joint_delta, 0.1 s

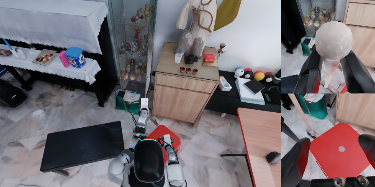R joints -2 -8 0 10 2 18 11, 308 -158 705, 81 13 -58, 17 -99 2, 69. L joints -78 -21 29 42 23 40 17, 487 -1 956, 92 -2 -40, -2 -100 0, 20. Camera -123 20 1797, 64 0 -77, 0 -100 0

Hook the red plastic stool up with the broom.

R478495506482498514506500 L499485500497501504512480
